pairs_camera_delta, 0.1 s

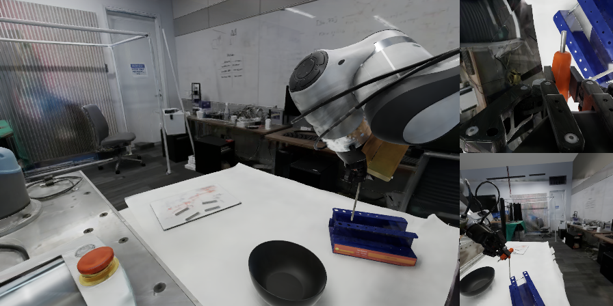R 337 44 538, 65 49 58, -55 83 -8, 21. Camera 472, -2 -95 -32

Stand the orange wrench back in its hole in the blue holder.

position x=-7 y=+11 z=+15 rotation rx=+1.8 ry=+1.4 rz=-2.9 grip=-21
